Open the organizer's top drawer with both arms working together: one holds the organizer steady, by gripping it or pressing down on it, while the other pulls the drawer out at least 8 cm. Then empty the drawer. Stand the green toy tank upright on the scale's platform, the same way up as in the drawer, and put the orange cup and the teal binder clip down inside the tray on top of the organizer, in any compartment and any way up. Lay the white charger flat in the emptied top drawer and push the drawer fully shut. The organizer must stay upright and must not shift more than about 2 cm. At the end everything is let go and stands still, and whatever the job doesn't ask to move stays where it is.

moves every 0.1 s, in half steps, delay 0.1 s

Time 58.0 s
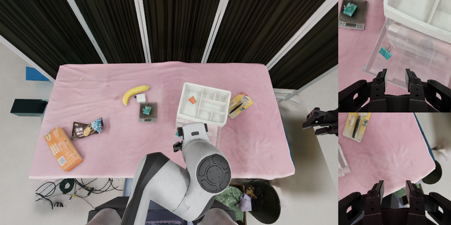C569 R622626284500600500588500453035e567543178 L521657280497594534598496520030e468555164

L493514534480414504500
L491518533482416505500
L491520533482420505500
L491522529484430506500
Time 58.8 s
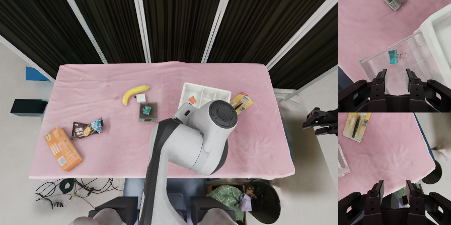C569 R622626284500600500588500453035e567543178 L519662288486599508564502577030e483561178

L478558510497478512500
L481544507499486513500
L486530507501490512500
L488520508502490510500
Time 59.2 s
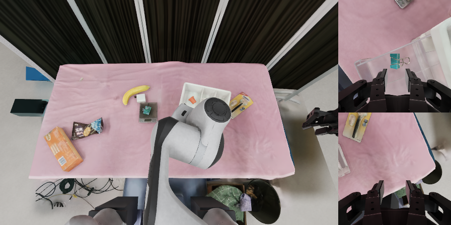C569 R622626284500600500588500453035e567543178 L518668289485599504558505582030e486563181

L490514507502492510500
L490514507502492510500
L490512507502492510500
L492512507500492509500
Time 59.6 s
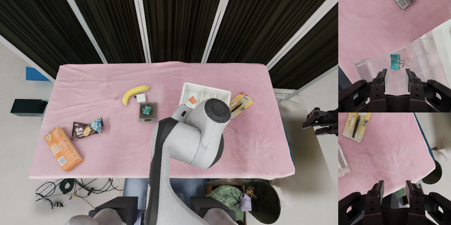C569 R622626284500600500588500453035e567543178 L517669289484599505557505582030e487564181

L495508506501494507500
L497502503
hold
L501496498
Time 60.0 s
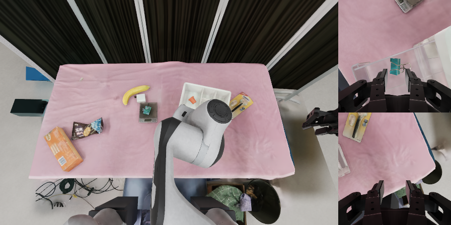C569 R622626284500600500588500453035e567543178 L516671290480598505554506584030e490566181

L503496499
L501496498
hold
hold
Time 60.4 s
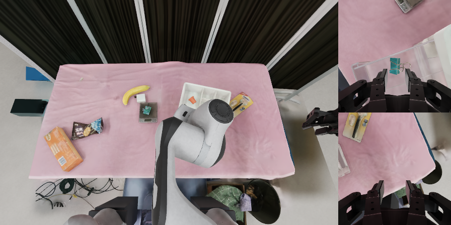C569 R622626284500600500588500453035e567543178 L516670290480598505554507584030e490567181

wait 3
L496506498
L492516499
L487524499
L485532500
L487528499
L493524501
L497516503
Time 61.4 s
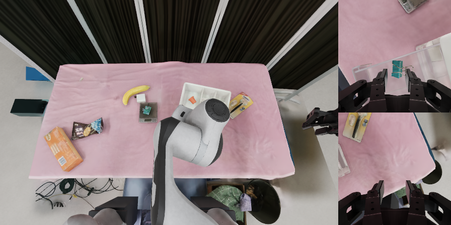C569 R622626284500600500588500453035e567543178 L515672289480598503552508585030e491567182

L498514504503506499500
L498512504499520502489
L500512504498532505489
L500510504496542505489
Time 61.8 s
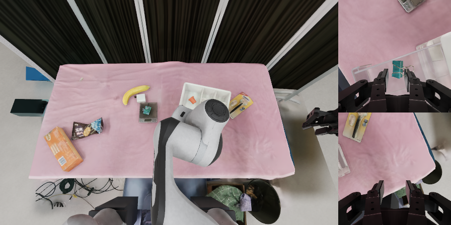C569 R622626284500600500588500453035e567543178 L515673289480598503555509583023e491567182

L500506504495546506500
L499502506494550504500
L500500504492550503500
L503500503491550500500
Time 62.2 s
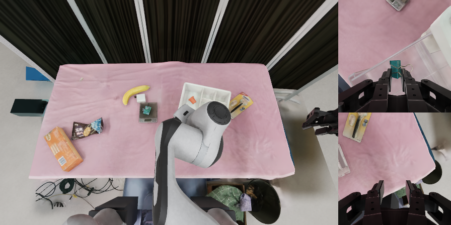C569 R622626284500600500588500453035e567543178 L515674289478598505572513568016e490567183

L504500502489550499500
L505500502490552498500
L506500501488552497500
L511500501489552495500
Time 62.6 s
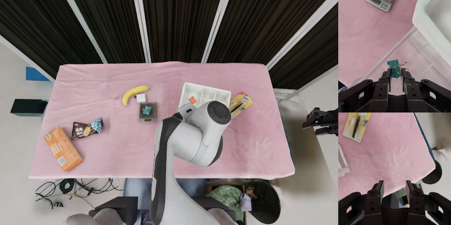C569 R622626284500600500588500453035e567543178 L516674290479598504585516551016e489565185

L512502499490552493500
L513502500492546494500
L512504497492540494500
L508504497495528496500
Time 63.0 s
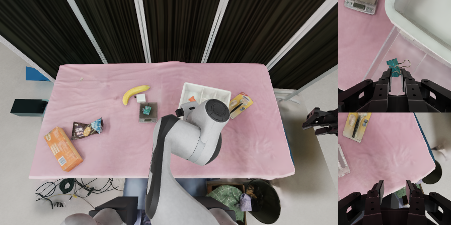C569 R622626284500600500588500453035e567543178 L517673290482598504594516531016e486562188

L506504496497518497500
L504504495498512499500
L502504496500510500500
L503484497500516500510
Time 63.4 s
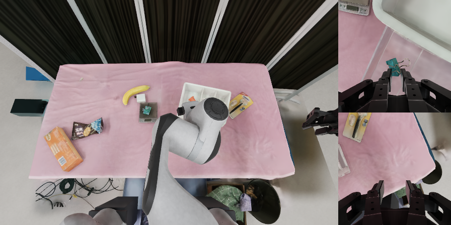C569 R622626284500600500588500453035e567543178 L518673290484599503596514524016e484560189

L506462496500524500510
L507458499498538499525
L507458499496550498517
L504466500496564498516
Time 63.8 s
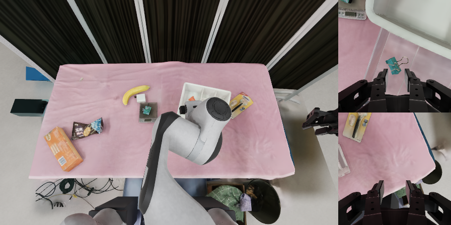C569 R622626284500600500588500453035e567543178 L519670290484599504598515512033e482558190

L502474501496574500507
L501480498496580500500
L500486496494584499500
L499490493494586499500
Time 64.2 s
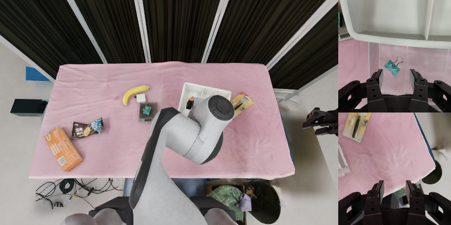C569 R622626284500600500588500453035e567543178 L520666292485599507596516477044e476554192

L499492493492586499500
L500494491492586499500
L501496492492584499500
L501498492493576497500
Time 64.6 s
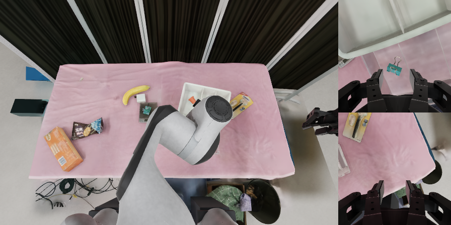C569 R622626284500600500588500453035e567543178 L520664292488599510578515439044e470551195

L501498494495568498500
L498500495495554498500
L498500495496542498500
L498502495498528499500
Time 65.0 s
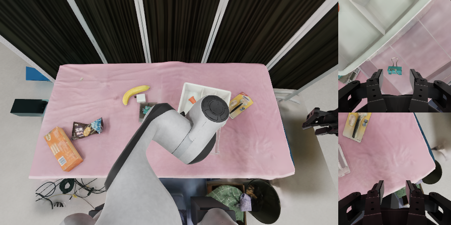C569 R622626284500600500588500453035e567543178 L520664292492599510555513418044e465548198

L498504495498518499500
L498506495500510500500
L498506495500506500500
L497506497
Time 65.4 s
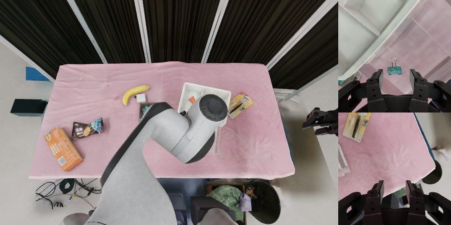C569 R622626284500600500588500453035e567543178 L520663292493599509549512413044e463548199

L497506497
L496504498
L496502498
hold
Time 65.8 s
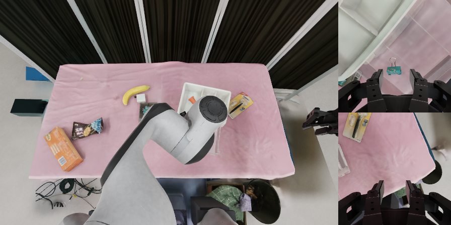C569 R622626284500600500588500453035e567543178 L520664292493599510547512413044e463547200

hold
hold
hold
hold
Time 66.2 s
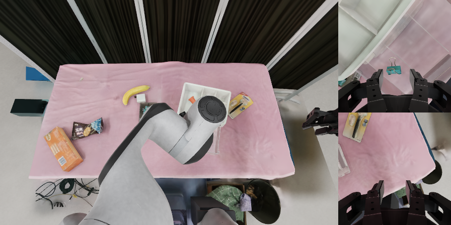C569 R622626284500600500588500453035e567543178 L520664291493599510547512412044e462547200

hold
L497516501498496505500
L496532500495492511500
L494540499493490515500
L493542501494488519500
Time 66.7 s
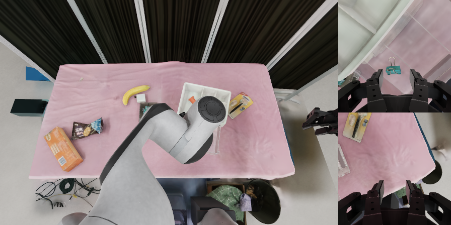C569 R622626284500600500588500453035e567543178 L519666291492599508548511413044e464548200

L498528504495492515500
L506516507497494512500
L508506506499496508500
L508502506498496505500
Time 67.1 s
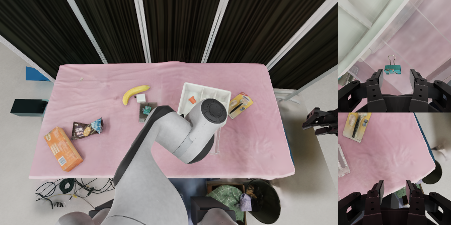C569 R622626284500600500588500453035e567543178 L518670291487599507549513414044e468550200

L507500503496496505500
L507500503496496505500
L506500505
L506502505
